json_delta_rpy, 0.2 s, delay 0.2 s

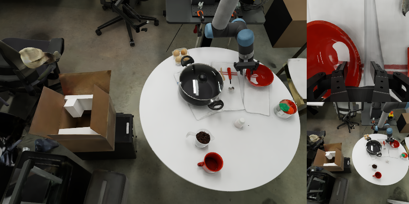R 470 251 58, 8 36 -93, -21 -91 -37, 40. Camera 1234 -305 1106, -47 0 -88, 0 100 0

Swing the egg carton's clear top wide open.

{"arm": {"position": {"x": -2.7, "y": -9.5, "z": 21.8}}}
